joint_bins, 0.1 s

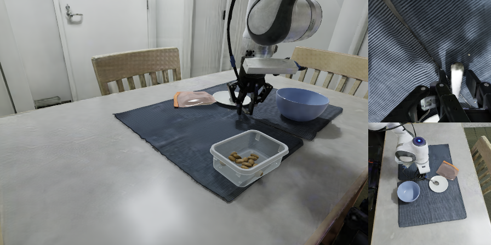R joints -7 31 0 -124 -2 157 28, 555 -62 23, 0 0 -100, 56 83 0, 33. Camera 186 514 314, 67 -59 -46, -64 -77 5

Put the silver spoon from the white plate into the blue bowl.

127 129 128 129 129 128 127 1
